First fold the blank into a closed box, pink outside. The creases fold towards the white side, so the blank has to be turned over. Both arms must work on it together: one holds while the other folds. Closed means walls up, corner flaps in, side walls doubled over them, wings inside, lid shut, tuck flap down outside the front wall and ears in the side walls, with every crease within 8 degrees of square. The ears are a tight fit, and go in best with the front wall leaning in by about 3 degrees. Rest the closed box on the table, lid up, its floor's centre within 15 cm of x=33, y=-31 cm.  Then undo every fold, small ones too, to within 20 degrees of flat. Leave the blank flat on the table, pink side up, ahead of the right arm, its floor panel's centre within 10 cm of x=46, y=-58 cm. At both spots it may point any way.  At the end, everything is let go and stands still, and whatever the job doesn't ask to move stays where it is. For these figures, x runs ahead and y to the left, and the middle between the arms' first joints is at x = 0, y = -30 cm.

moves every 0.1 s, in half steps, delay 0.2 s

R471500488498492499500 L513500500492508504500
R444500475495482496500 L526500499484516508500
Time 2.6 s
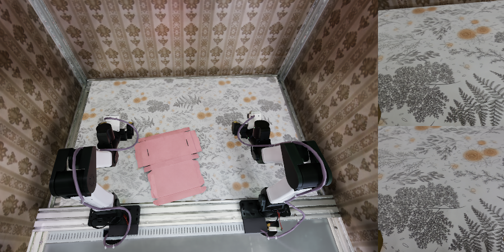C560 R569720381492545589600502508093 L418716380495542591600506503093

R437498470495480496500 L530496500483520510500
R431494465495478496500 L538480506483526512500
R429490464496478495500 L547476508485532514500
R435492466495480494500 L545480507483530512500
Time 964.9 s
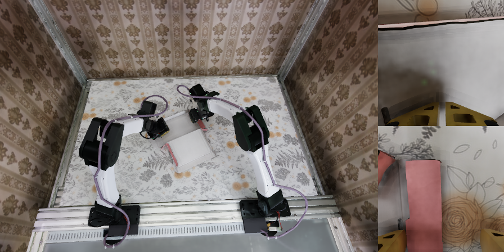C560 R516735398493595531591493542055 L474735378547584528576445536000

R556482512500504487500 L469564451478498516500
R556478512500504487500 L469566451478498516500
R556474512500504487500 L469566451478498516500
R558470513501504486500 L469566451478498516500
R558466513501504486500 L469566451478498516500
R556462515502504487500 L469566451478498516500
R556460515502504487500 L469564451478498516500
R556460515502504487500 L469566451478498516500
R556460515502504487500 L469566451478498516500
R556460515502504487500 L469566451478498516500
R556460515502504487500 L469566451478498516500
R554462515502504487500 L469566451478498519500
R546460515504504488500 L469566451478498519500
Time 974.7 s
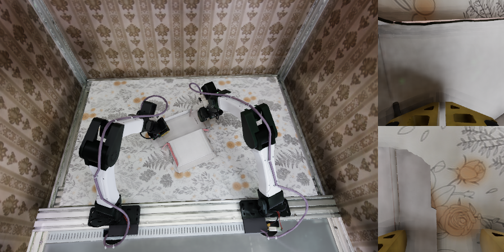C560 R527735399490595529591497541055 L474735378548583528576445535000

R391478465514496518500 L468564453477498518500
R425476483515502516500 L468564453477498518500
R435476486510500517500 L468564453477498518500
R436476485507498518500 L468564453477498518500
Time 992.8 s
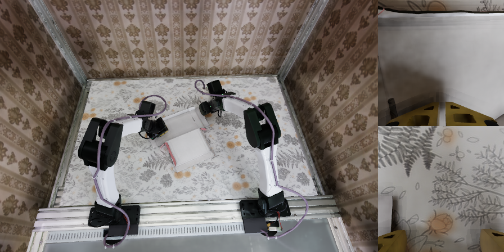C560 R527733411481587546591498542055 L472735378546584528576446536000

R458496483498496506500 L477564455478500516500
R462500484498496506500 L477564455478500516500
R471502488498498506500 L477564455478500516500
R485510494498500506500 L477564455478500516500
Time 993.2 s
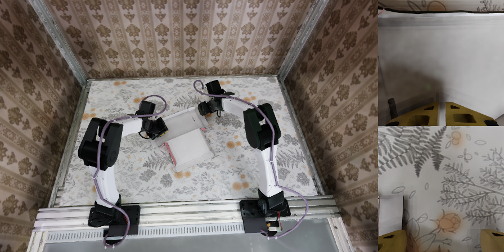C560 R524732410479586546590498544055 L472735378546584528576446536000

R491518496498500506500 L477564455478500516500
R490522497498500506500 L477564455478500516500
R490522500500502507500 L477564455478500516500
R489522502500500507500 L477564455478500516500
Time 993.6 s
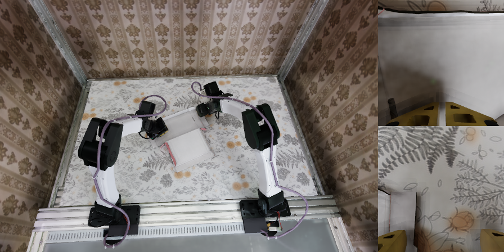C560 R524734409479587545590498544055 L472735378546584528576446536000

R490528500498500506500 L477564455478500516500
R491530498498500506500 L477564455478500516500
R491534498496500505500 L477564455478500516500
R492532497496500505500 L477564455478500516500
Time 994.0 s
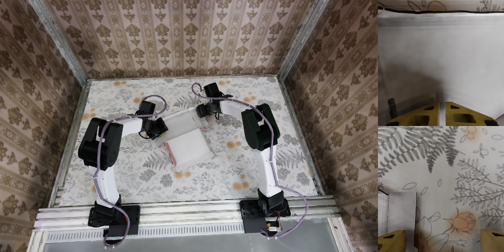C560 R524734409478586547590498544055 L472735378546584528576446536000

R491530498495500504500 L477564455478500516500
R492530497494500505500 L477564455478500516500
R492530497494500505500 L477564455478500516500
R492528497494500505500 L477564455478500516500
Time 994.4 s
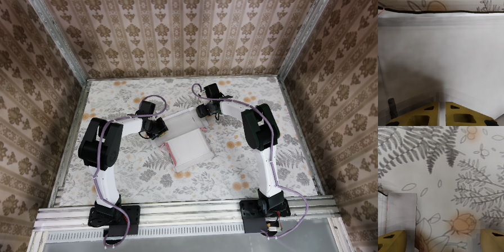C560 R523735409478585547590498544055 L472735378546584528576446536000

R491530496495500504500 L477564455478500516500
R492528497495502504500 L477564455478500516500
R494528495493502502500 L477564455478500516500
R495528494493500502500 L477564455478500516500
R498522493494500501500 L477564455478500516500
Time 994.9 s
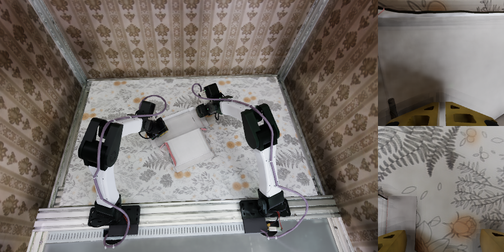C560 R523735410478585548590499543055 L472735378546584528576446536000

R499522492493498500500 L477564455478500516500
R502522491494498498500 L477564455478500516500
R502520491494498498500 L477564455478500516500
R502520491494498498500 L477564455478500516500
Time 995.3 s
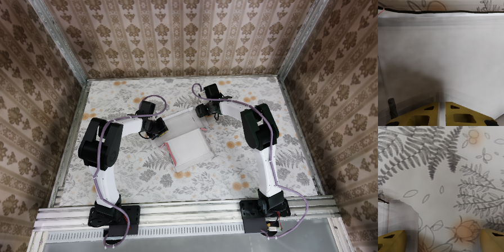C560 R522735410476584548590500543055 L472735378546584528576446536000

R502492491492498497500 L477564455478500516500
R502462491492498497500 L477564455478500516500
R502434491492498497500 L477564455478500516500
R500406493 L477564455478500516500
R500412497 L477564455478500516500
R501424498 L477564455478500516500
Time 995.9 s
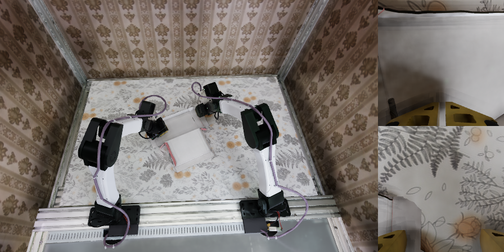C560 R522733409477587544590502544055 L472735378546584528576446536000

R474438485 L477564455478500516500
R445438476507500500500 L477564455478500516500
R436434479509500502500 L477564455478500516500
R424432478510500500500 L477564455478500516500
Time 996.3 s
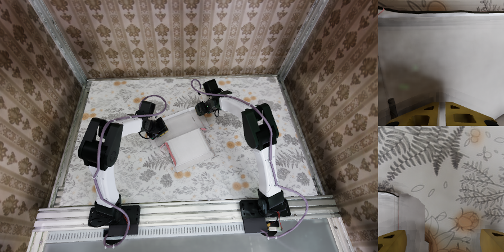C560 R521732408477588542590502544055 L472735378546584528576446536000

R434432485510504500500 L477564455478500516500
R449440491511508498500 L477564455478500516500
R460456490510508497477 L477564455478500516500
R472472491506508495477 L477564455478500516500
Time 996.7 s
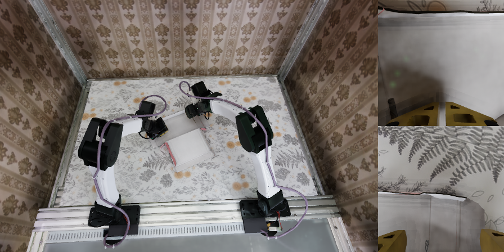C560 R506727403474587542588504547055 L472735378546584528576446536000

R478476496506508495488 L477564455478500516500
R483480500506506495500 L477564455478500516500
R487480500505506494500 L477564455478500516500
R489480502505506494500 L477564455478500516500
